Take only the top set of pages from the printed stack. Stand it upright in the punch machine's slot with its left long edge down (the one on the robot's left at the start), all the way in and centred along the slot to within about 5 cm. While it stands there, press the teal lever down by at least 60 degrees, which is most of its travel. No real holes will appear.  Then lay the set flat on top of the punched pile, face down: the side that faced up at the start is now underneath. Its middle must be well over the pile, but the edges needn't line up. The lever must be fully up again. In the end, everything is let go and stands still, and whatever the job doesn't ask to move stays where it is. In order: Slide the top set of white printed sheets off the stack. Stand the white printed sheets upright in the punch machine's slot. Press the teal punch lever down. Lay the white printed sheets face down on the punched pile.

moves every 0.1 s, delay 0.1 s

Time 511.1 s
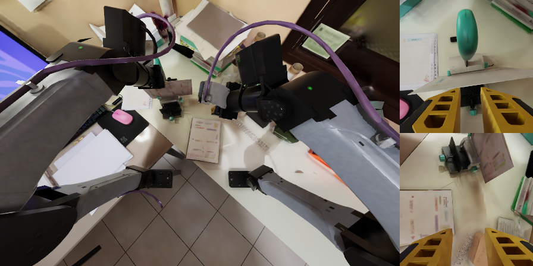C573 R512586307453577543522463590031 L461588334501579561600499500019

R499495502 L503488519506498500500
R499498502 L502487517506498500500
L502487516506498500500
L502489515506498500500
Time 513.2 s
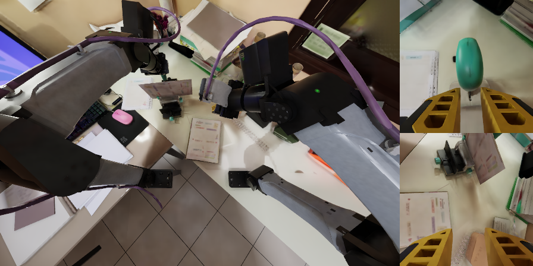C573 R512585308453576545523461589031 L458594356497578563600500504019

L498510542503504498500
L498516542504504498500
L498520541504505498500
L498522541504505498500
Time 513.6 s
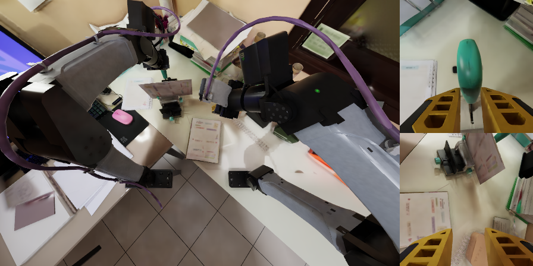C573 R512585308453576545523461589031 L457600367496578563600501505019

L499526538503505498500
L500526533503504498500
L500523527504504497500
L501520523503504497500
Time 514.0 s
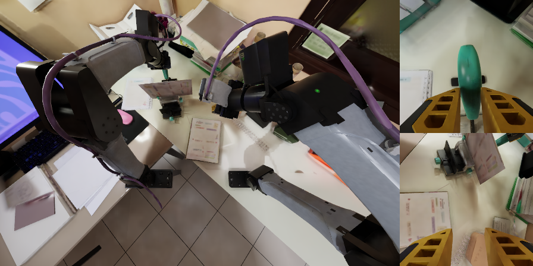C573 R512585308453576545523461589031 L456609376496578563600501505019

L501514519503505497500
L502513517503505498500
L502512515503504498500
L502511514503504498500
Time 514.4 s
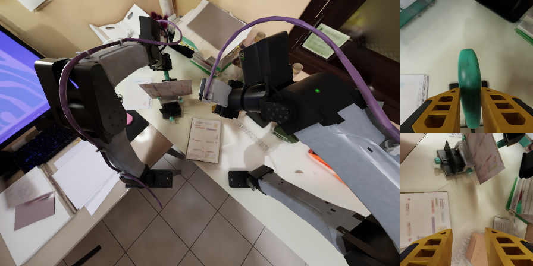C573 R512585308453576545523461589031 L455613379497578563600501504019

L502511514503504498500
L502511513503504498500
L502511513503504498500
L502512513503504498500
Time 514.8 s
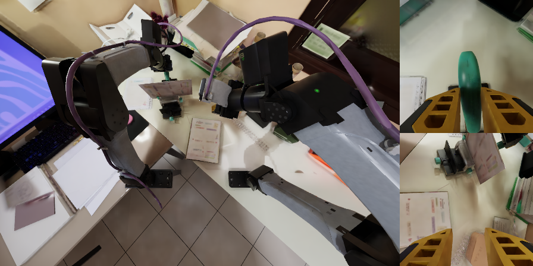C573 R512585308453576545523461589031 L455616380497578563600501504019

L502510512503504498500
L502508511503504498500
L502506509503504498500
L502505508503504498500
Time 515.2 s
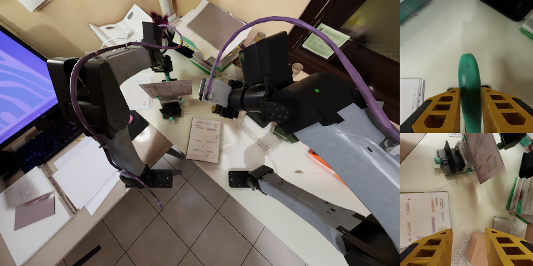C573 R512585308453576545523461589031 L455616381497577563600501504019

L502506508502504498500
L502506507502504498500
L503506506501504498500
L503504504501503498500
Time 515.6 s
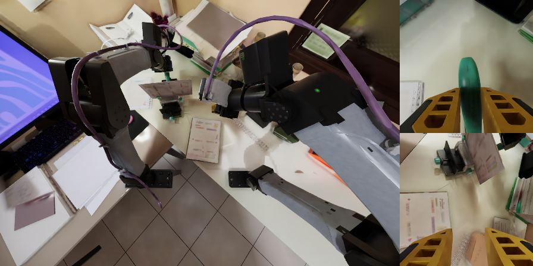C573 R512584308453576545523461589031 L455618383498577564600500503019

L503502502
L503500501
L503501499
L503501499
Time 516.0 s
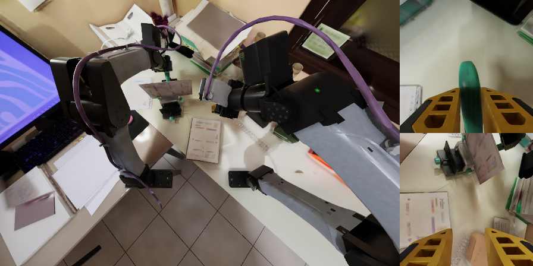C573 R512584308453576545523461589031 L455618383500576565600499501019

L503502499
L502501499
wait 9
L501487493
L502473487
L503458474
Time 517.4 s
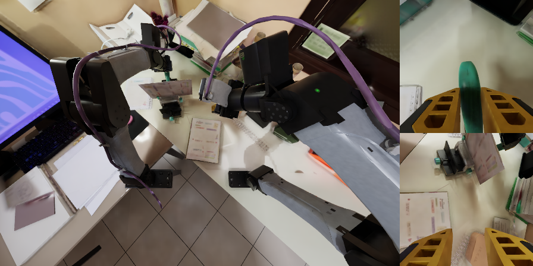C573 R512584308453576545523461589031 L455617383500576565600499501019

L505442462
L507435446
L508439436
L508456434497499501500
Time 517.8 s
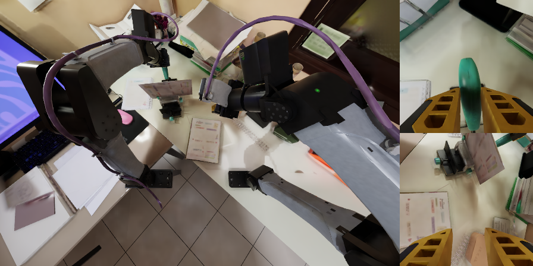C573 R512584308453576545523461589031 L456600375501573568600498500019

L508471436495499501500
L507483445495499501500
L507490445494499501500
L507494443494499501500
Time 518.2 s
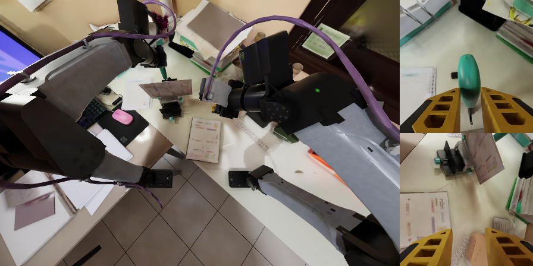C573 R512584308453576545523461589031 L458591362501572569600498501019

L506494440494499501500
L506495441493499501500
L504498450492499501500
L502501458485499500500
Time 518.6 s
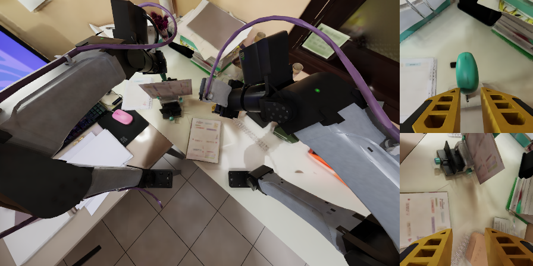C573 R512584308453575545523461589031 L461588350502573568600497500019

L500503463479499498500
L497501464474498497500
L492500466471496498500
L490505468476496500500
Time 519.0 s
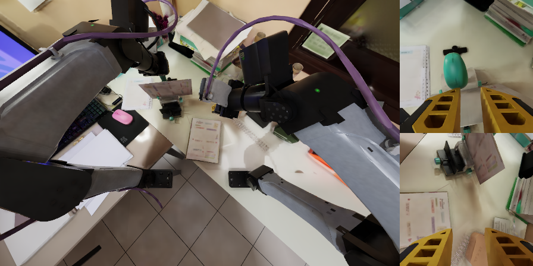C573 R512584308453575545523461589031 L464586346509582557600491497019

L486508465475495501500
L483509462475495501500
L484504465476495501500
L484502464476495501500
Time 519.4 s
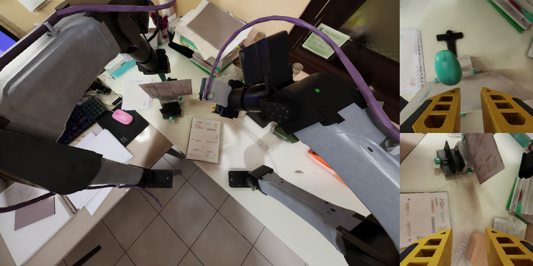C573 R512584308453575545523461589031 L465588343512590541599487500019

L485501463475495501500
L485501462474495501500
L484501464480516509500
L484502465487538516500
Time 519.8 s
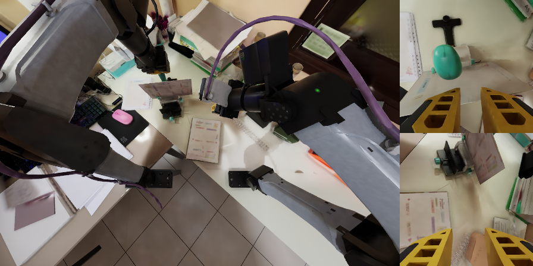C573 R512584308453575545523461589031 L465588342514595529599485500019

L484501467493556522500
L485498471497566524500
L485497474499571525500
L485497475500574525500
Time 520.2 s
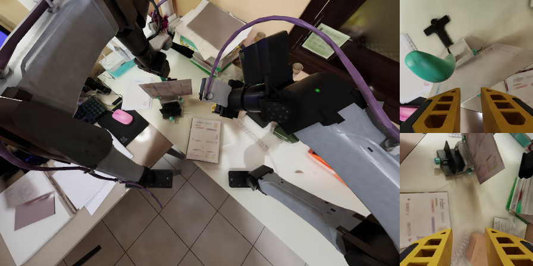C573 R512584308453575545523461589031 L465589340513596525584503445019

L485497476501575525500
L485497477501575525500
L486497476498554520500
L486497476496533514500
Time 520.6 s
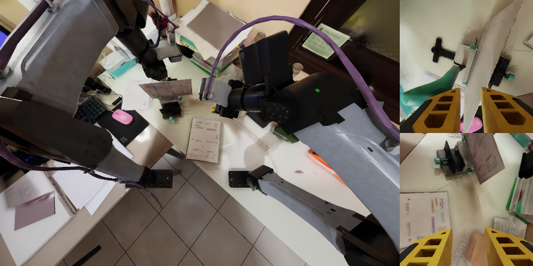C573 R512584308453575545523461589031 L466589339511596525524522405019

L485497476494516510500
L486497476494508508500
L486497476493503506500
L486497476493501506500
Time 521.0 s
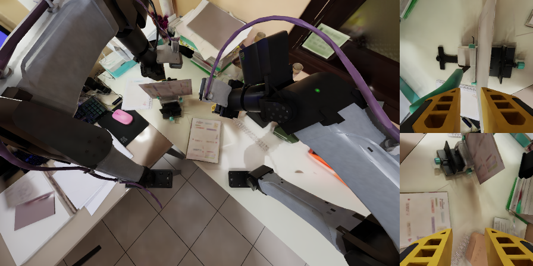C573 R512584308453575545523461589031 L466589339511596525513524404019

L486497477493500505500
L487496479494499505500
L490495482495498504500
L494495485496498502500
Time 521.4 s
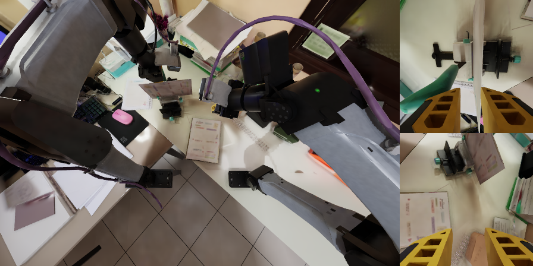C573 R512584308453575545523461589031 L463589336507598520511520403019

L497495490
L499497495
L500498499
hold
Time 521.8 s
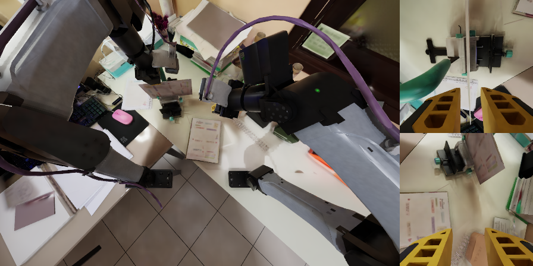C573 R512584308453576545523461589031 L462588333506598518511517402019

L500499502
L500499502
hold
hold
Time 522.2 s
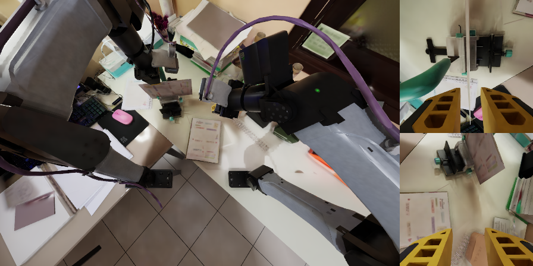C573 R512584308453575545523461589031 L462588333506598518512517402019

hold
hold
hold
hold
L501506502501501500512
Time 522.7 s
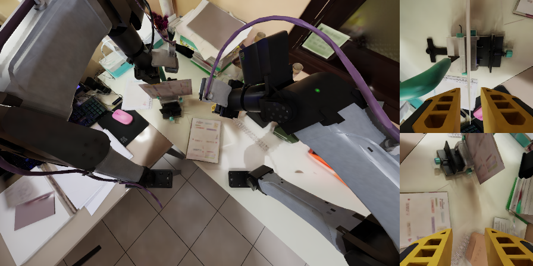C573 R512584308453575545523461589031 L462588333506598518513517402019

L501512504501501500512
L500518504500501500507
L500522505
L500522506
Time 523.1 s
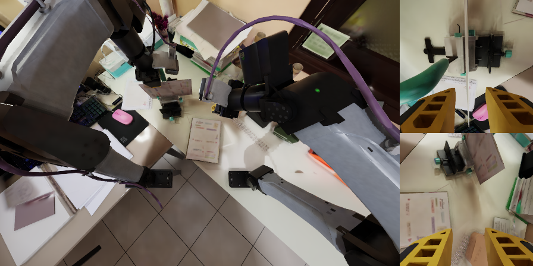C573 R512584308453575545523461589031 L462591333506598517513516402030

L501520508
L501518507
L501513507
L501513506
